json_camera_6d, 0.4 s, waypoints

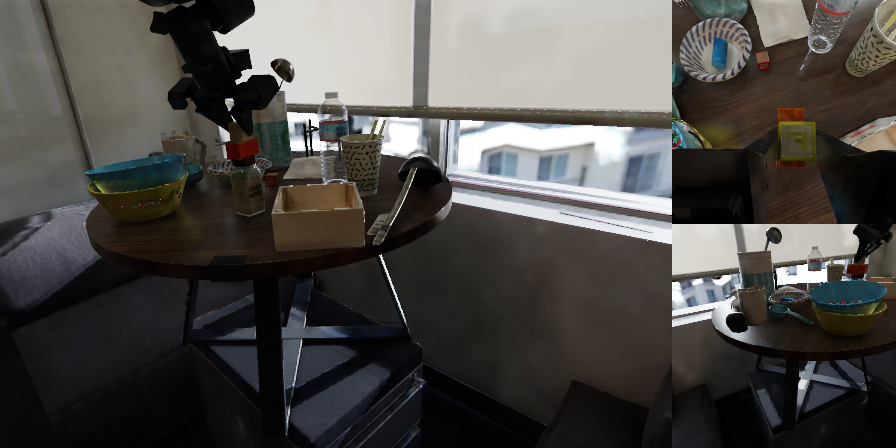R -169 -165 695, 23 64 73, 91 11 -39, 24. Camera 253, -5 -93 -38
{"arm": {"position": [-0.169, -0.165, 0.695], "rotation": [0.331, -0.762, 0.557, 0.915, 0.115, -0.387], "gripper": 0.024}}

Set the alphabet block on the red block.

{"arm": {"position": [-0.169, -0.166, 0.695], "rotation": [0.330, -0.764, 0.554, 0.915, 0.114, -0.388], "gripper": 0.051}}
